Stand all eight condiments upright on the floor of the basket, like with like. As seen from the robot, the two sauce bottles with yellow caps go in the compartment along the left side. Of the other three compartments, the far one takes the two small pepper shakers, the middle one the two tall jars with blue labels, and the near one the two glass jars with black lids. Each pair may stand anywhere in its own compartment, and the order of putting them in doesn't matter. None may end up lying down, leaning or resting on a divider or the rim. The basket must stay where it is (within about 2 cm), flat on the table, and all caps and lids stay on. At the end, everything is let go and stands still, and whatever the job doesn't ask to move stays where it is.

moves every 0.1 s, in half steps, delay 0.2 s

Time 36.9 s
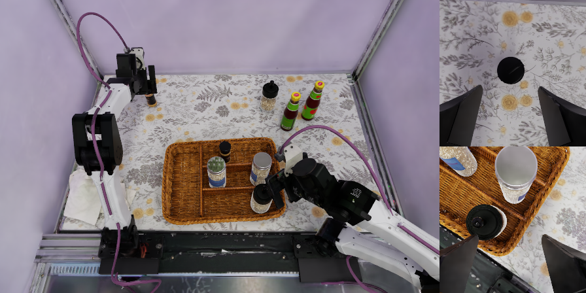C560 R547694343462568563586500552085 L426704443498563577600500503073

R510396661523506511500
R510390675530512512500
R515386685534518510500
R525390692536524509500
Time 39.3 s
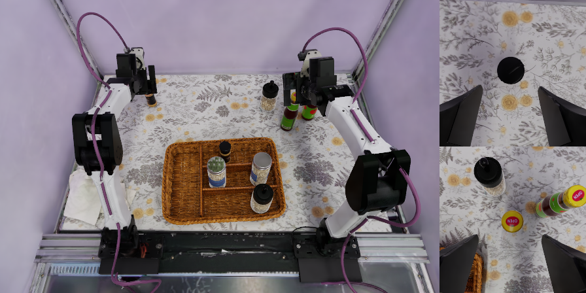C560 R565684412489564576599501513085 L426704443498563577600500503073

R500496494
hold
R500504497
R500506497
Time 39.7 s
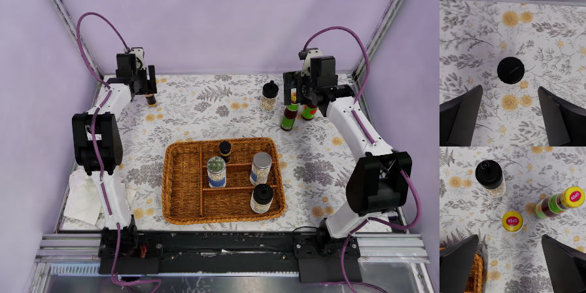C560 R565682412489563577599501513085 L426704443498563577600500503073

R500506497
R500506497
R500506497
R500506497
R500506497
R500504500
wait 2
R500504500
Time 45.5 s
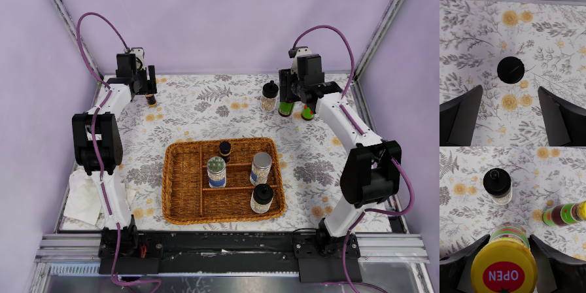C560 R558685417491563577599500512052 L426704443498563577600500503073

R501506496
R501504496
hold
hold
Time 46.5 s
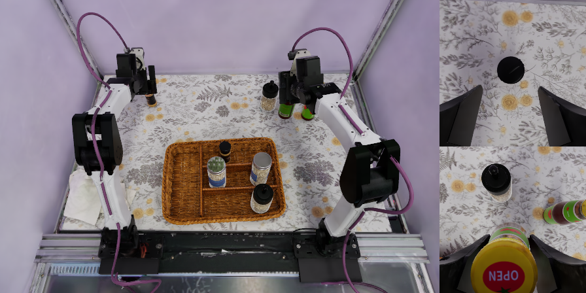C560 R558687417491564576599500512052 L426704443498563577600500503073

R384436462500486503490
R359422463502480504490
R349434470503474503490
R351456477500472503490
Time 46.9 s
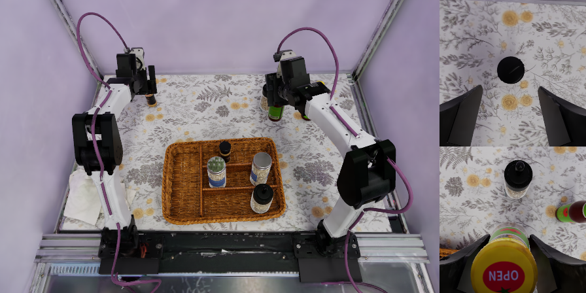C560 R542682412485564575598499521052 L426704443498563577600500503073

R357490477496468499490
R362512474493466496490
R365518462493460496490
R362510454496456499490
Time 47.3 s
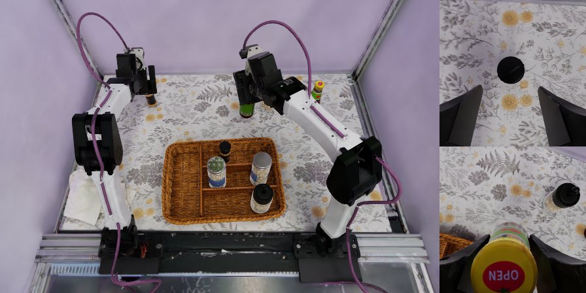C560 R516678409471562573593500538052 L426704443498563577600500503073

R361502440500450500490
R362498430501448501490
R365498419503446503490
R366496414504448504490
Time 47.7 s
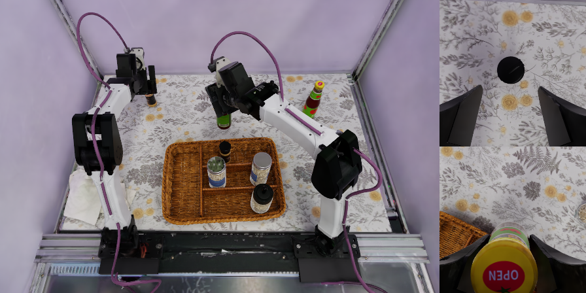C560 R496684400457566562582500557052 L426704443498563577600500503073

R370494410504450507490
R377494406504454507490
R395490414504462507490
R410488426504468507490
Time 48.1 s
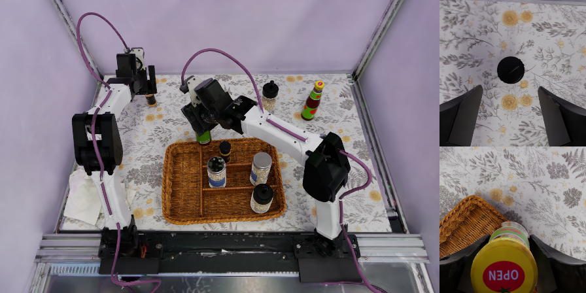C560 R475688383443567548565500576052 L426704443498563577600500503073

R435484449504478507490
R454482470504484507490
R471476489504492507490
R480474501504494507490
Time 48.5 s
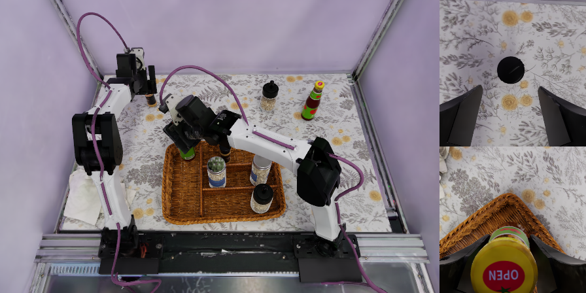C560 R467690373438567542557500582052 L426704443498563577600500503073

R480480506506496508490
R476488508507496513490
R476518508509496511490
R482550505506494508490
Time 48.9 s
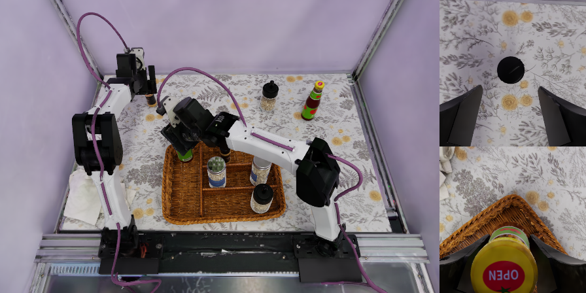C560 R466689373437565542556500583052 L426704443498563577600500503073

R490582499503494503490
R491588497
R487574502503496506490
R483560503504496507490
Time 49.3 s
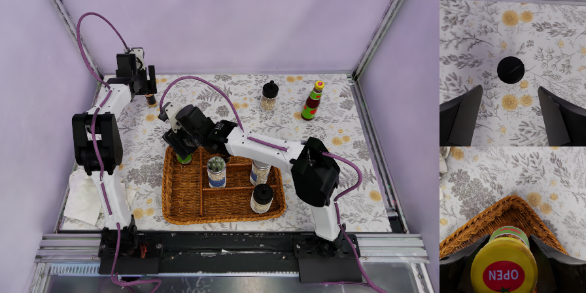C560 R466701373437565543556500583052 L426704443498563577600500503073

R486540500503496506490
R487526499502496504490
R493524496
R496522493
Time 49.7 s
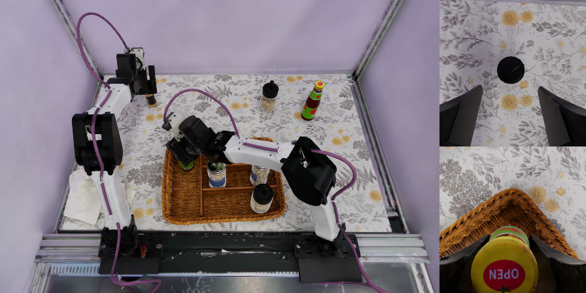C560 R465709374436563544556500583052 L426704443498563577600500503073

R498524493497494497490
R500524492497494494490
R500522492497494494490
R500522492497496494490
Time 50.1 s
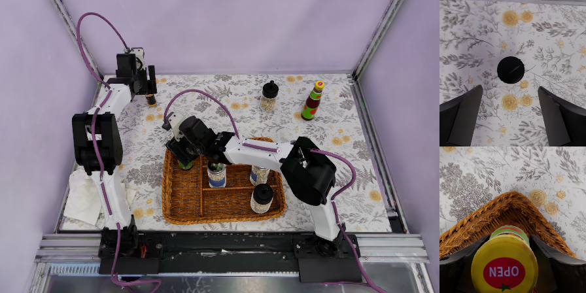C560 R465708374435562544556500583052 L426704443498563577600500503073

R501522493497496494490
R501522493497496494490
R504522493497496494490
R504522493497498494490
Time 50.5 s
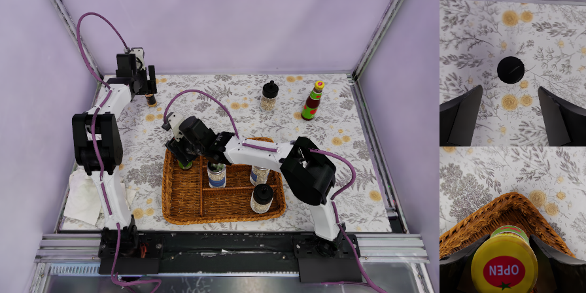C560 R464708374434561544556500583052 L426704443498563577600500503073

R505520491494498494490
R507522493494500494490
R508520491494500494490
R508520491494500494490
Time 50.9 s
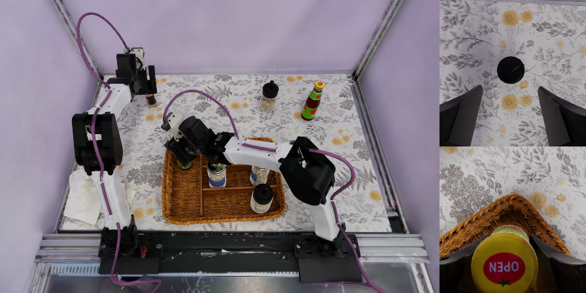C560 R464708374434561544555500584052 L426704443498563577600500503073

R508512491494500494535
R508506491494500494535
R514490488494500494532
R520466488
R535422484
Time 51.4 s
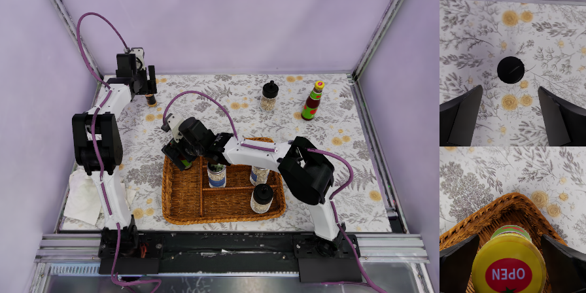C560 R464711374434563542554500584085 L426704443498563577600500503073

R550384479
R569362491
R581350508506502508500
R601380541507508507500
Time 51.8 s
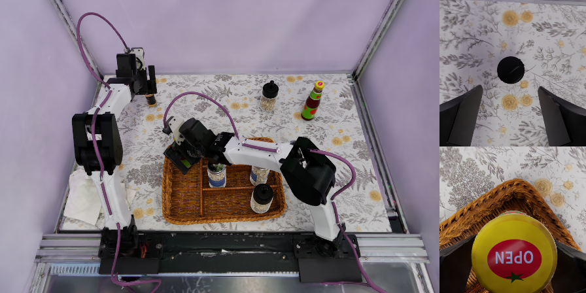C560 R468707370437567539553501584085 L426704443498563577600500503073

R622422572503514503500
R643460597500524497500
R653482601498530496500
R650484598498534496500
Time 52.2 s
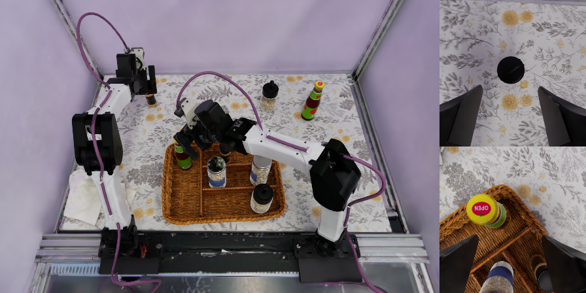C560 R481694380436562545558501581085 L426704443498563577600500503073

R644472595501536499500
R637462597504540501500
R635460598504544501500
R634460600504546501500
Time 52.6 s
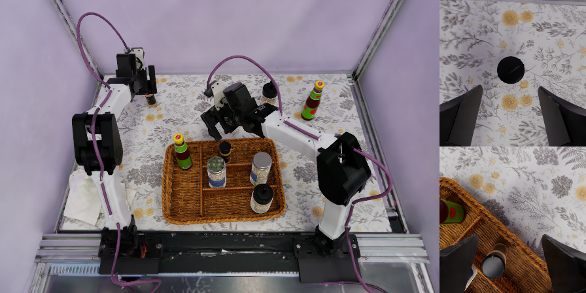C560 R502697397447565555572501569085 L426704443498563577600500503073

R633460604504550501500
R632464614504552501500
R635472617504554501500
R634480611501552501500
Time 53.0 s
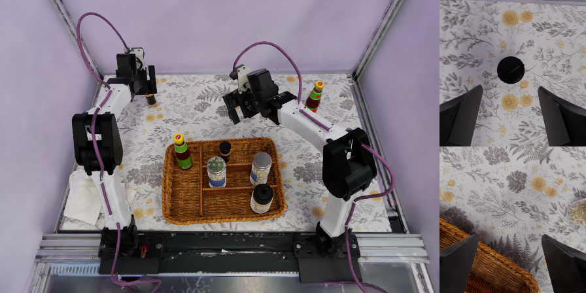C560 R520695413459564565585501553085 L426704443498563577600500503073

R633478604500550500500
R614472586501540501500
R598468571503534500500
R576470548500526500500
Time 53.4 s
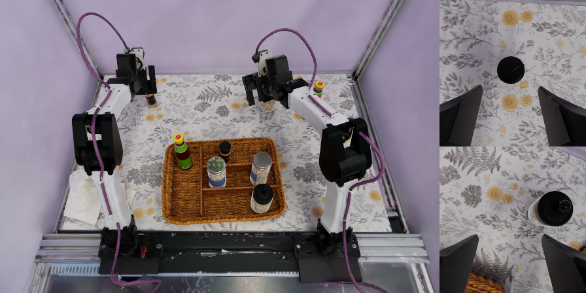C560 R538696431473564572594500534085 L426704443498563577600500503073

R560470535500522500500
R544470520500516500500
R537472508500514500500
R530472501500512500500
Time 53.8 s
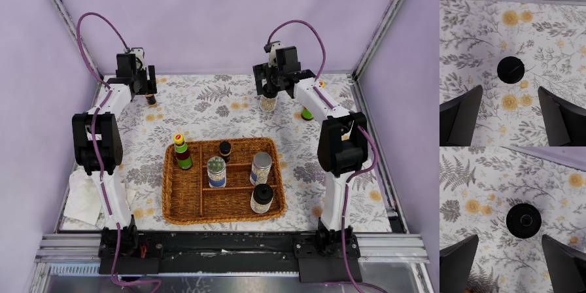C560 R544696438478564574596500528085 L426704443498563577600500503073

R527468501503512500500
R528468502503512500500
R527468504503512500500
R526468502504510501500
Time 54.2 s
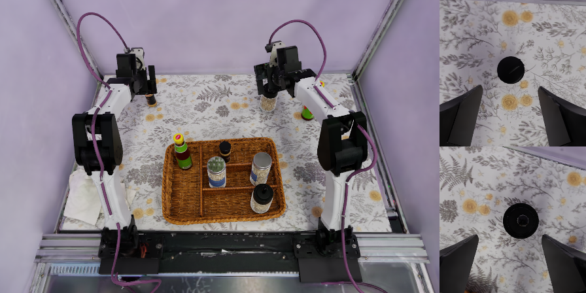C560 R545697437479565573596500527085 L426704443498563577600500503073

R520470502504508501500
R510480498
R501480496
R497478497
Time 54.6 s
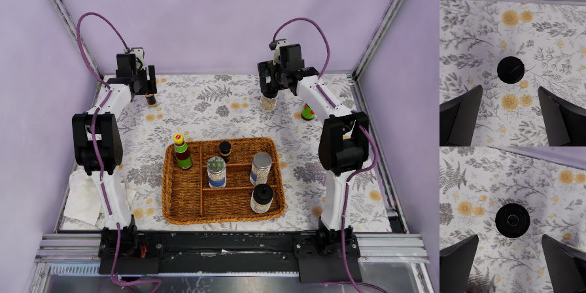C560 R549696438483565574597500522085 L426704443498563577600500503073

R496478499
R496480499
R494484500
R496492502
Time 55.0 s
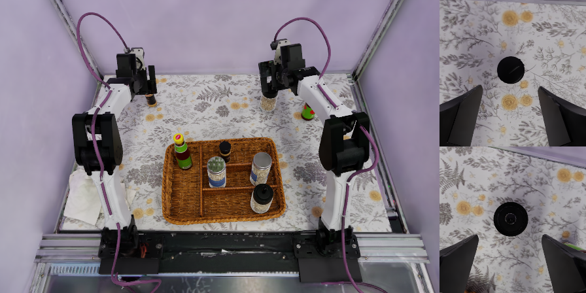C560 R549694438483564575598500522085 L426704443498563577600500503073

hold
R499506501
R499506501
R499506501
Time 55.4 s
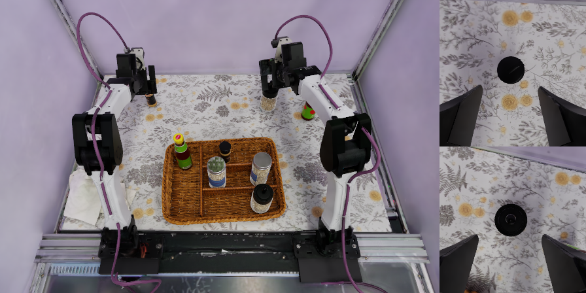C560 R549692438483563575598500522085 L426704443498563577600500503073

R499506501
R499506501
R499506501
R499506501
R499506501
R499504501
R499520507
R497536511
R495576526
R491620536
R492652537493500499500
R492666531489500497500
R496630521491500497500
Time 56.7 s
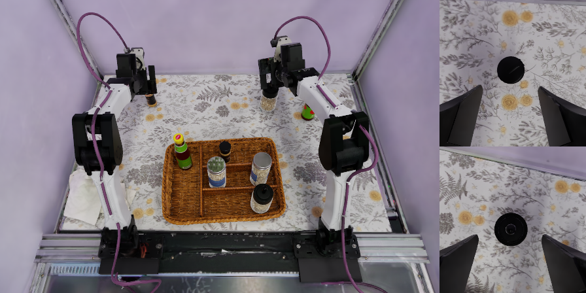C560 R548699443482561578598500522085 L426704443498563577600500503073

R496586518
R497548511
R499534504
R501536499
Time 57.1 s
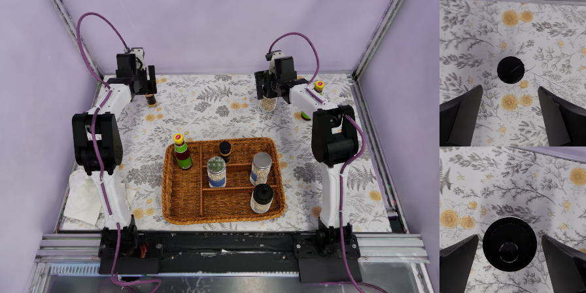C560 R547712446483562576598500522085 L426704443498563577600500503073

R503540494494500497500
R503542491493500499500
R501544490491500497500
R503542491491500497494
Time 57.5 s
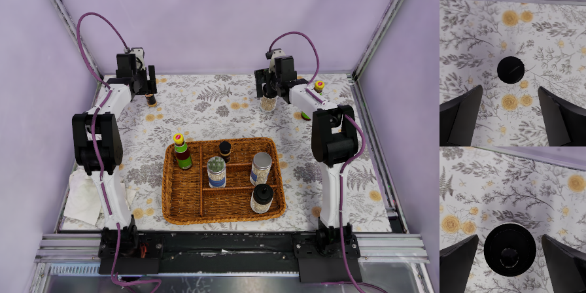C560 R547711447482561577598500522085 L426704443498563577600500503073

R503536491493500499494
R503522494496500499460
R500504497500500500460
R499478501503500500460
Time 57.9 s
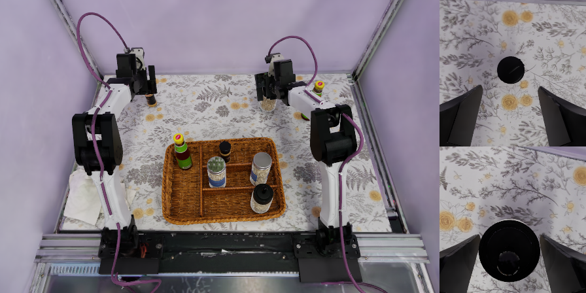C560 R547718445483564575598500522069 L426704443498564577600500503073

R499464501503500500460
R496428496503500500460
R494390489501500501460
R491358475
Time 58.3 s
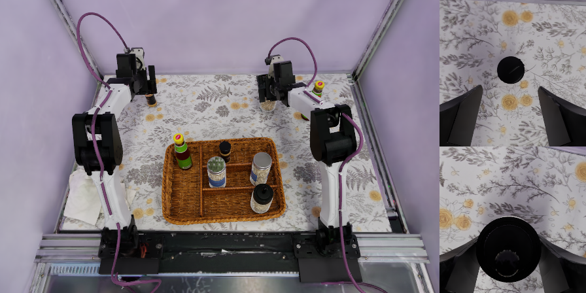C560 R547718445484566574598500522066 L426704443498564577600500503073

R485326466507500501490
R481320471516500504490
R478318479521500507490
R480342495524502506490
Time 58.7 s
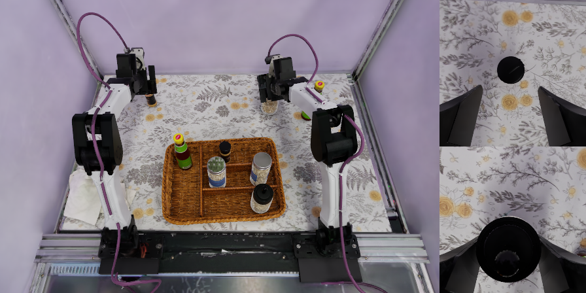C560 R548713439485572567597500522066 L426704443498564577600500503073

R487372505523502505490
R493396507520504505490
R494404506520504505490
R492402509520502505490
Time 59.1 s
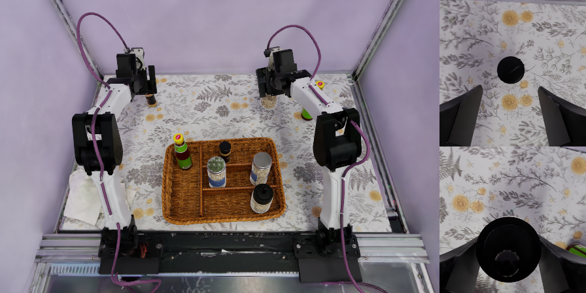C560 R546705438484571569597500523066 L426704443498564577600500503073

R492400512521502507490
R492404512521502507490
R493414510520502505490
R496442507516502504490
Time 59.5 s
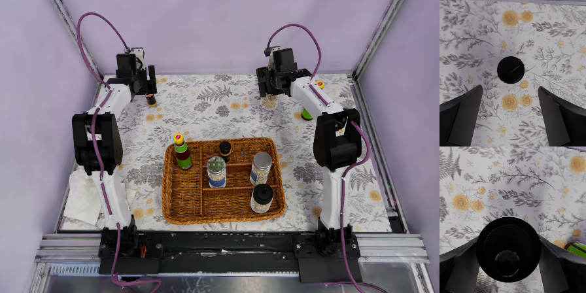C560 R546701438484569571598500522066 L426704443498564577600500503073

R497478506507500501490
R499512504
R500528506
R500530506
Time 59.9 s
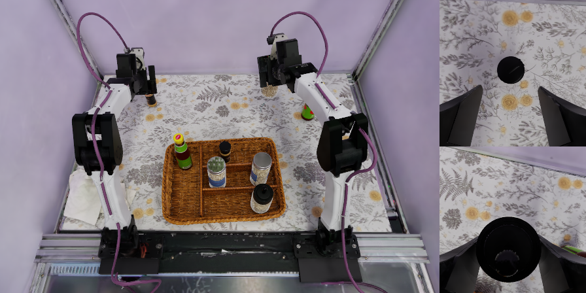C560 R545689439483562576598500522066 L426704443498564577600500503073

R500528506
R500528506
R499526504
R500522503
R501512501
hold
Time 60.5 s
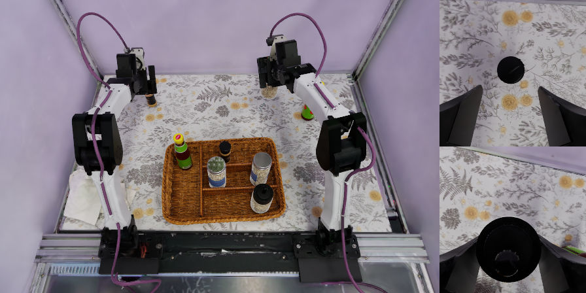C560 R545692439483564575598500522066 L426704443498564577600500503073

hold
hold
hold
hold
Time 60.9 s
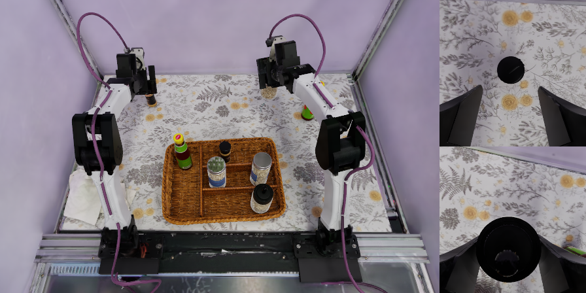C560 R545693439483563575598500522066 L426704443498564577600500503073

R498494487 L500514508
R495484479 L500530517
R483464451 L499558535
R470442424500496500490 L497582550
R445420387500488500490 L497574550
R424400362503482503490 L500544547507500501500
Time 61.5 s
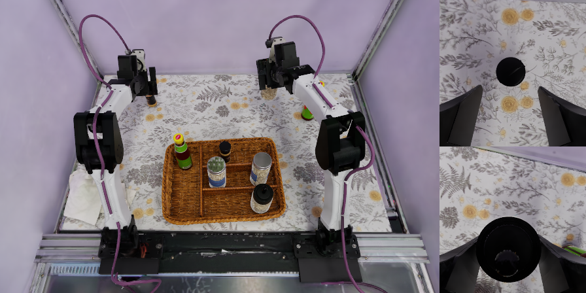C560 R544694437484565574598499522066 L426712444498566575600500503073

R416406348504476504490 L501494542513500501500
R414428344502472504490 L501462542518500501500
R435454345496470502490 L500458538518500501500
R454470351493470499490 L499468530514500500500
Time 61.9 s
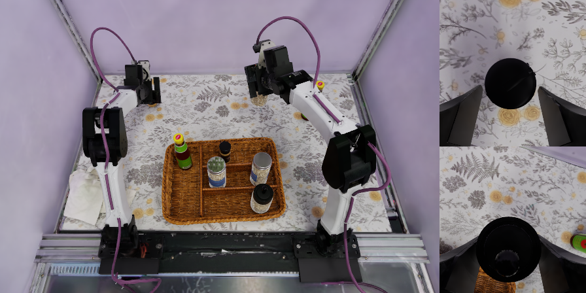C560 R529679417472561574593499536066 L426722446498568573600500503073

R488466350491466497490 L499474524511500500490
R513452347491460497490 L499476521510500501490
R521446338494454497490 L501478520510500501484
R520448331494450497490 L502484516507500501490
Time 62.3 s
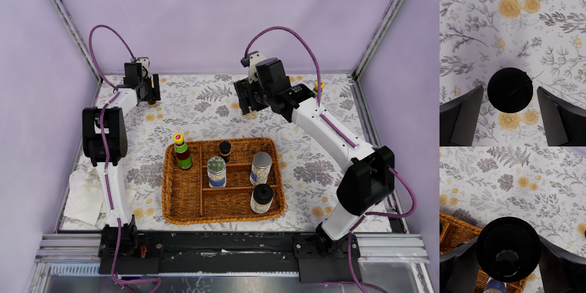C560 R524674397462562568587500549066 L426719448498566575600500503064

R498472325493446496490 L499494507503500500460
R480494321490442493490 L499500501500500500460
R460520321488440492490 L499492499499500499460
R455530324487442490490 L501480499499500499460
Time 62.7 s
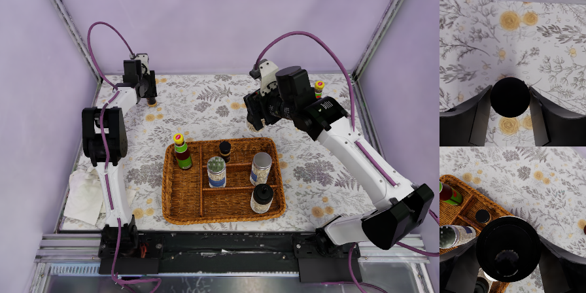C560 R525662375446558561575499567066 L426717450498563578600500503040

R450540331488446492490 L508442494497500500460
R449544339490448493490 L515406490500502500460
R447564353490454493490 L526378481
R444580367491458495490 L532362469
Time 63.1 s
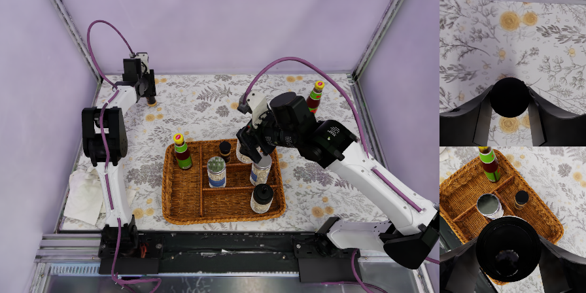C560 R515664349432560542552498586066 L426714451498564577600500503040

R448600409493466496490 L534368464
R449608446496474499490 L535372467
R460598490500480503490 L522396474507498498490
R465586511502482507490 L508424477506496497490
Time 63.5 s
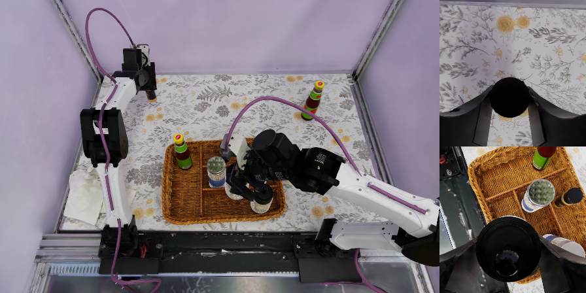C560 R508680330428566523530500595066 L430703449498566575600501501040

R471558516502484507490 L501444482504496498490
R475540515500484508490 L500448483506496497490
R482518508502488507490 L501444487507496498490
R486508500500490506490 L501444490508496497490
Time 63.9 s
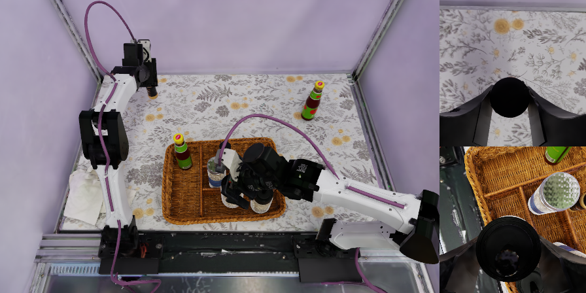C560 R505692332427565520526500597066 L431701447498566575600502501040

R491506495497492503490 L501444490508498497490
R496510493497492500490 L503452494508498497490
R500512492496492499490 L501468499507500498490
R501514493496494499490 L501492501
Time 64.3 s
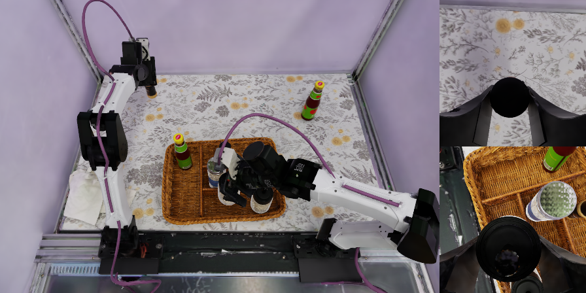C560 R503691333424562519524499597066 L431695446497564576600501503040

R497520497497496500490 L500510503
R494526500500498503490 L502516504
R492548503 L502516504
R492564503 L502516504
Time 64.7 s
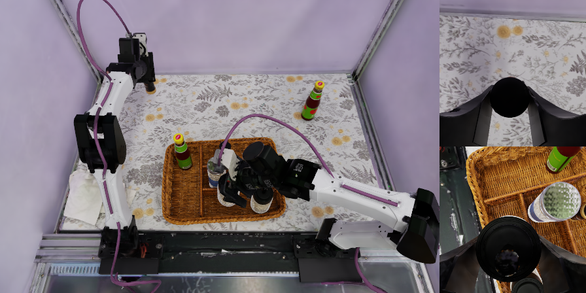C560 R503693332424563517522500598066 L431692446497563578600500503040

R492580503 L502516504
R492586503 L500516503
R492572503503498506490 L500514503
R489554503503498508490 L500514503
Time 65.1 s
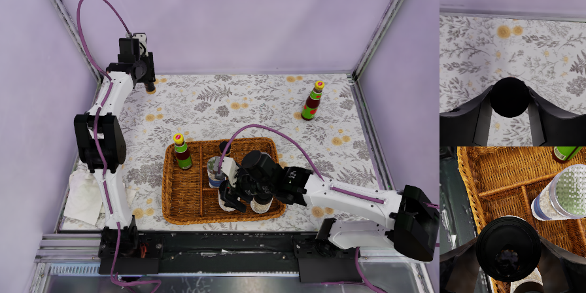C560 R504707332425565516522501598066 L431692446497563578600500503040

R489534503503498508490 L500514503
R492522503503500506490 L500514503
R493510502 L500512503
R500510500 L500506503
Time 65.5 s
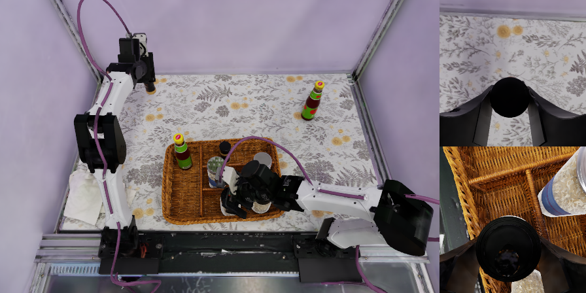C560 R504716332424563516521501598066 L431693446497563577600500503040

R503510497
R504510498
R506510497
R506510497
